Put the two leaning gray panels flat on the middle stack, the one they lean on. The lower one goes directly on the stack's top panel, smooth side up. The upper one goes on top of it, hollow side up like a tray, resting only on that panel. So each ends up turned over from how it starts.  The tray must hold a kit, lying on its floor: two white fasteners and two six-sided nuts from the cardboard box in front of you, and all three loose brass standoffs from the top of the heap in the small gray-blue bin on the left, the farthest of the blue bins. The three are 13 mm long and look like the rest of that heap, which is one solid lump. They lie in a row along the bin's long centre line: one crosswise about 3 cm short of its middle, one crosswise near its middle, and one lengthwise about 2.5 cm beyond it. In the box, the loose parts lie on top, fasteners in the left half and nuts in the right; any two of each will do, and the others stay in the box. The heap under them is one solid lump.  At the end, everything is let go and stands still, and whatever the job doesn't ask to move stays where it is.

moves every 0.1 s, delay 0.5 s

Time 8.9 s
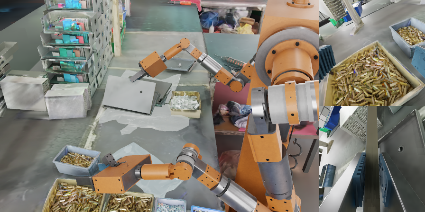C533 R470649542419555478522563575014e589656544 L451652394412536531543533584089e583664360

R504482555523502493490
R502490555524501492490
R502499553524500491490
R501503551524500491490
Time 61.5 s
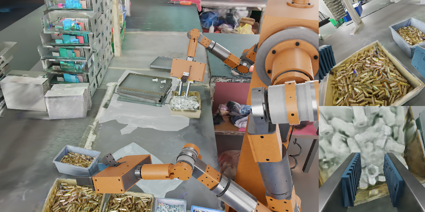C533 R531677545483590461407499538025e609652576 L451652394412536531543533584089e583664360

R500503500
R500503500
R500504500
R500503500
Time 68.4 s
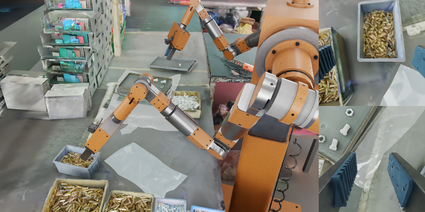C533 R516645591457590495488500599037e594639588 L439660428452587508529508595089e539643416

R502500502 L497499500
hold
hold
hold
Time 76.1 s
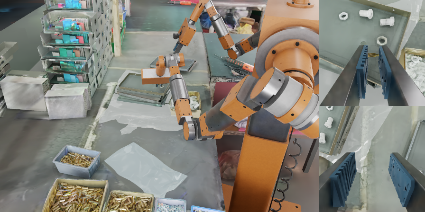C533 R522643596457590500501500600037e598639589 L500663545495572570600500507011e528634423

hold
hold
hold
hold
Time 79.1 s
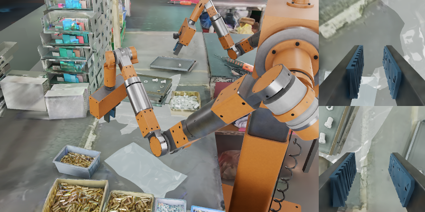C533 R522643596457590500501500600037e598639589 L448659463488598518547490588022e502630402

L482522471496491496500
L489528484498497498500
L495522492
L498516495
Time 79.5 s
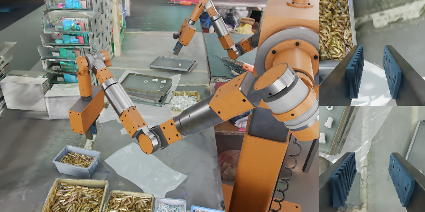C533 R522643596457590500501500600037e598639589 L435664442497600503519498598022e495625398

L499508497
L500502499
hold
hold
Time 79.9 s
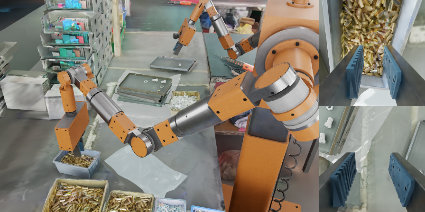C533 R522643596457590500501500600037e598639589 L431673435500600500513500599022e493624395

L499502499
L498503498
L498503498
L499503498
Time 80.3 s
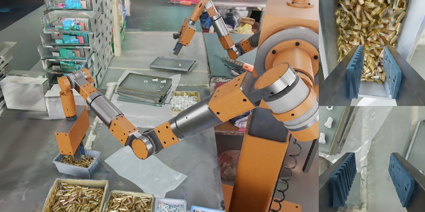C533 R522643596457590500501500600037e598639589 L430674434499600500513500599022e493625394

L500503499
L500504500
L500505500
L500505500
L500503500
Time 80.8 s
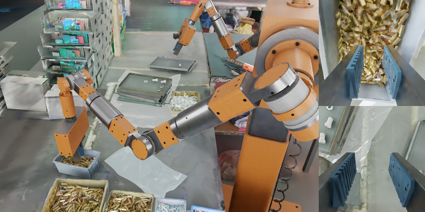C533 R522643596457590500501500600037e598639589 L430675434499600500513500599022e493625394

L500502500
L500504500
L500504499
L500504500
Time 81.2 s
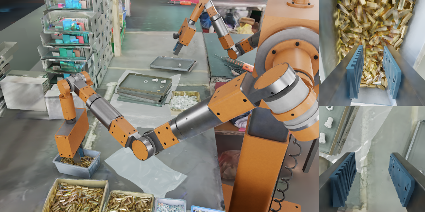C533 R522643596457590500501500600037e598639589 L430677434500600500513500599022e493625394

L500504500
L500504500
L500504500
L500500500
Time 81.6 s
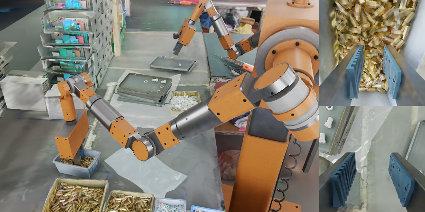C533 R522643596457590500501500600037e598639589 L430679434500600500513500599022e493626393

L500500500
L500500500
L501499500
hold
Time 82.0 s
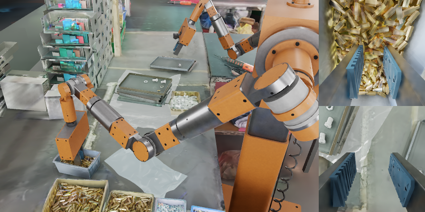C533 R522643596457590500501500600037e598639589 L430679434500600500514500599022e493626393

L500500499500500500486
L500500500500500500486
L500500500500500500494
hold
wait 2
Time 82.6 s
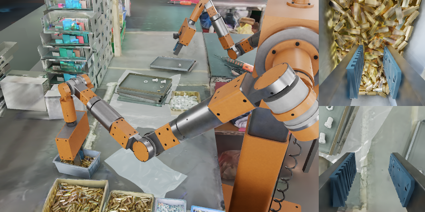C533 R522643596457590500501500600037e598639589 L430679434500600500514500599013e493626393

L501488501500500500504
L502478501
L503466507501502501500
L506456512502503502500
L514466531505510505500
L522479548508517507500
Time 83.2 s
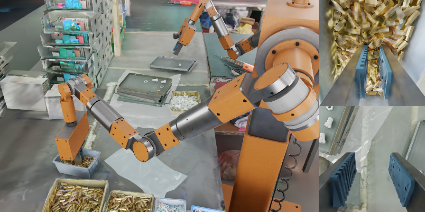C533 R522643596457590500501500600037e598639589 L431677433500600499513501599012e493625394

L528489555509520508500
L527493556510520509500
L528495555510520508500
L529494555509520508500
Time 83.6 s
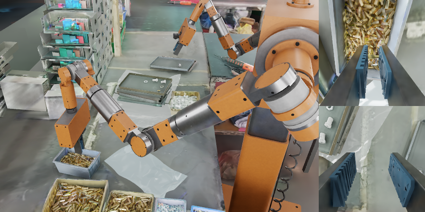C533 R522643596457590500501500600037e598639589 L434662442495600505523497597012e495625397

L529494555509520508500e521510516
L528494556510520508500e520509515
L529494556510520508500
L528494554509520509500
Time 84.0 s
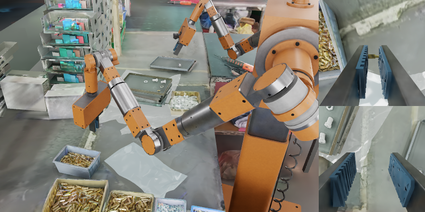C533 R522643596457590500501500600037e598639589 L445659466486597521552489585012e502629403

L529496554509520509500
L530497554509519508500
L531500554508518507500
L531502553508517507500
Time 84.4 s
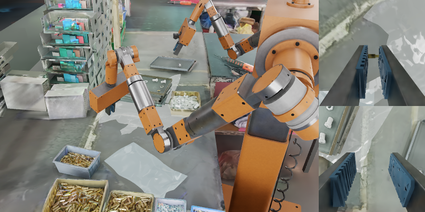C533 R522643596457590500501500600037e598639589 L457656490483590540576487563012e509632408

L533506551507515507500
L534510550506514506500
L534513547505513505500e506495512
L533514544505511504500e504493511
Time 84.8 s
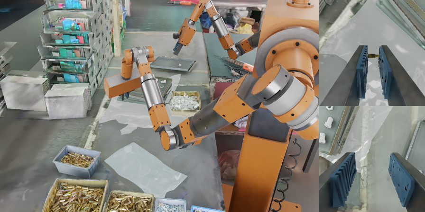C533 R522643596457590500501500600037e598639589 L469655513485582556592491538012e514633413

L527512536504509504500
L523510530503507503500
L516510521502505502500
L511510515501503501500e498495504
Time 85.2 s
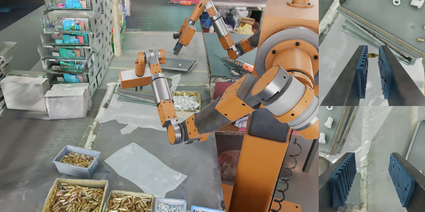C533 R522643596457590500501500600037e598639589 L481658532490576565598496520012e517632418

L506511508e495496500
L501512503
L500507501500500500514
L500502500500500500510
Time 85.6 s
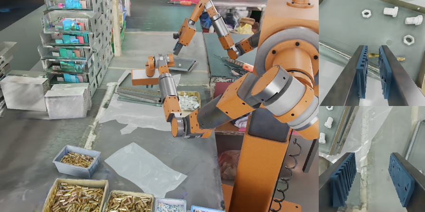C533 R522643596457590500501500600037e598639589 L491663545494572569600500509012e519630422

hold
hold
hold
hold
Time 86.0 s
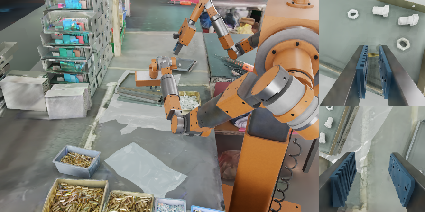C533 R522643596457590500501500600037e598639589 L493667548495572570600500507017e519629423

hold
hold
hold
hold
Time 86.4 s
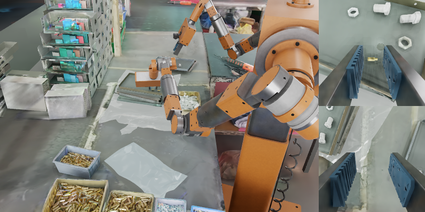C533 R522643596457590500501500600037e598639589 L493667547495572570600500507022e519629422

hold
L498490497
L497480493
L486480480499493497500
L476483467498487495500
L469486458498483493500
L466488454498480492500
L465490453498478492500
L467492453497478491500e493507484
L469495455497477490500e494504488
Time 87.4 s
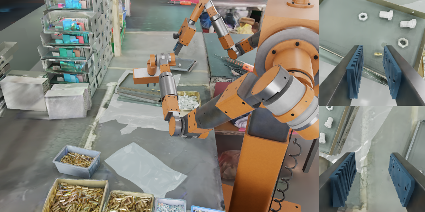C533 R522643596457590500501500600037e598639589 L486658537490573567598495520022e517631418

L470498457497476490500
L474500461497476490500
L476502463497476491500
L478503464497476491500
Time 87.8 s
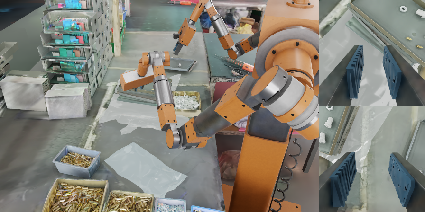C533 R522643596457590500501500600037e598639589 L474655519481578560587485547022e515635412

L479504464497476490500
L479504464497476490500
L479504465497476490500
L479504465498476490500
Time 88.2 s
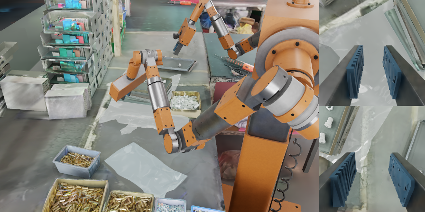C533 R522643596457590500501500600037e598639589 L460655500472584546558477578022e514636410

L478504465498476490500
L478504465497476490500
L478503465497476490500
L479503465497476490500
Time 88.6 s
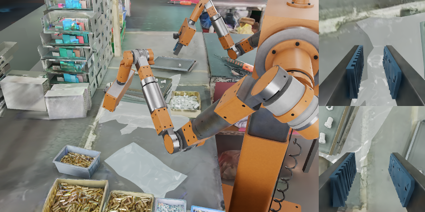C533 R522643596457590500501500600037e598639589 L451657484471591531522474594022e513634411

L479504464496476490500e482486496
L478503464497477491500e480484495
L477503463497476491500
L479503464497476490500
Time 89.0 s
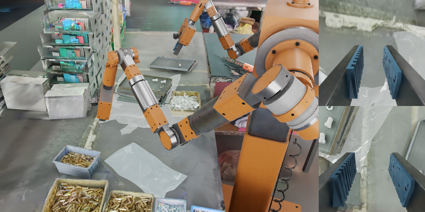C533 R522643596457590500501500600037e598639589 L443659471476595519488477597022e510631411

L479503464497476490500
L478508465497478491500
L479513466497479492500
L485520476498487495500
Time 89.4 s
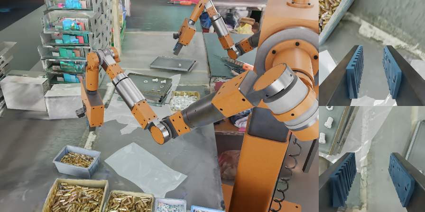C533 R522643596457590500501500600037e598639589 L434661454487599507448487584022e502623410

L490526486499496498500
L496522492
L498516495
L499508498
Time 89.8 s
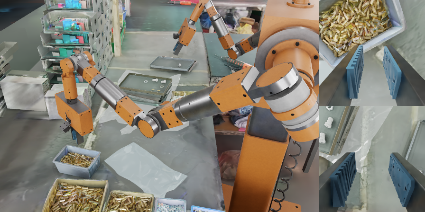C533 R522643596457590500501500600037e598639589 L426665440498600500424498565022e496618408

L500502499
hold
hold
L500501499
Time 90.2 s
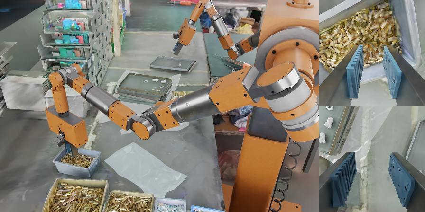C533 R522643596457590500501500600037e598639589 L423673437499600499422500562022e493616405

L499503498
L498503497
L498503497
L499502498
L500502499
L500504500
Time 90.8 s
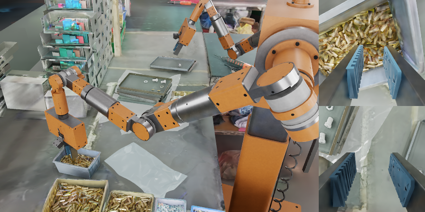C533 R522643596457590500501500600037e598639589 L422674436499600499422500562022e493617404

L500505500
L500505500
L500503500
L500502500
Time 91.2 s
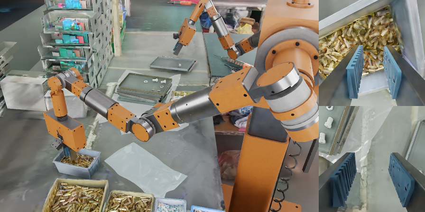C533 R522643596457590500501500600037e598639589 L422675435499600499422500562022e493617404

L500504500
L500504499
L500504499
L500504500
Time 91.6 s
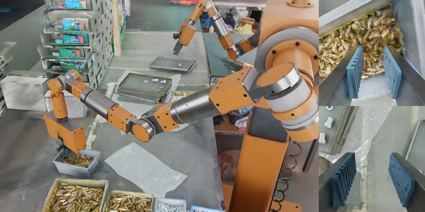C533 R522643596457590500501500600037e598639589 L422677435499600499422500562022e493617404

L500504500
L500504500
L501504500
L500500500
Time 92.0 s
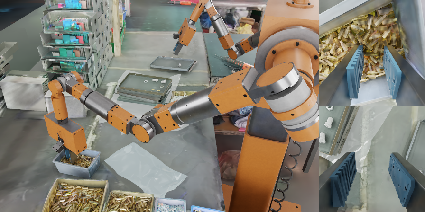C533 R522643596457590500501500600037e598639589 L422679435499600499422500562022e493618403

L500500500
L500500500
L501499500
hold
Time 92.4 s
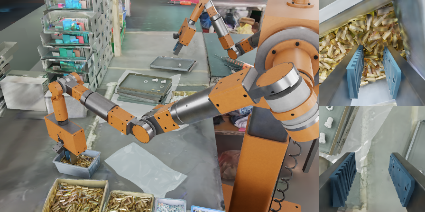C533 R522643596457590500501500600037e598639589 L422679435499600499422500563021e493618403

L500500500500500500486
L500500500500500500486
L501500500500500500494
hold
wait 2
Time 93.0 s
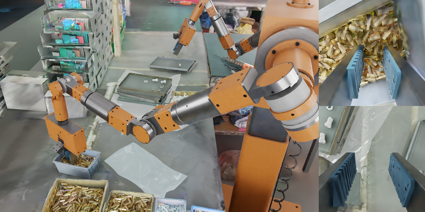C533 R522643596457590500501500600037e598639589 L422679435499600499422499563013e493618403

L500488500500500500504
L501477501
L504464508501503502500
L507455514501506503500
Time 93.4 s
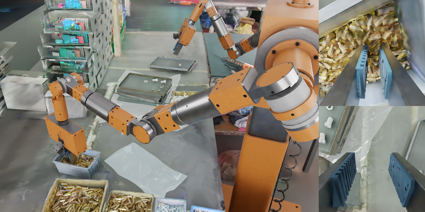C533 R522643596457590500501500600037e598639589 L422679435499600500422500563012e493618403

L513468528502515506500
L517483539503523510500
L521494542504526510500
L521496542504526510500
L521497541503525510500
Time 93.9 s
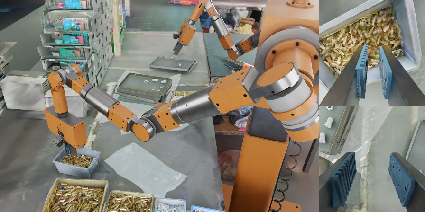C533 R522643596457590500501500600037e598639589 L424666437499600500424499565012e494618405

L521497542503525511500
L521496542503526511500
L521496541503526510500
L521496541504525510500
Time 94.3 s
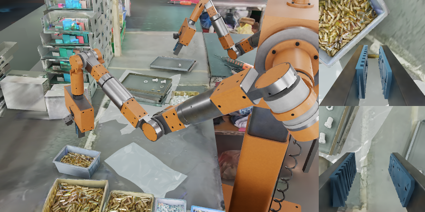C533 R522643596457590500501500600037e598639589 L431660454484598508453486587012e501623409

L521496541504525510500
L521497541503525510500
L520496541503525510500
L521496540503526510500
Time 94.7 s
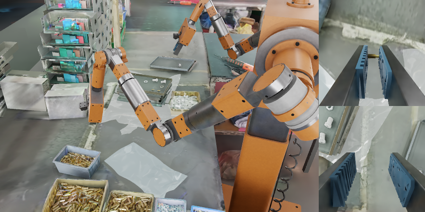C533 R522643596457590500501500600037e598639589 L440658474473594522498476597012e508630411

L520495540503526511500
L521496541503525511500
L522497541503525510500
L524500543503525510500
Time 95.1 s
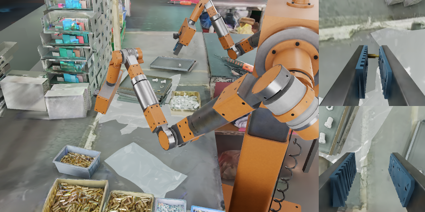C533 R522643596457590500501500600037e598639589 L448657490470589536533474591012e510632411

L526502545503525510500
L530506548503525510500
L532508550503524510500
L534512548503522509500
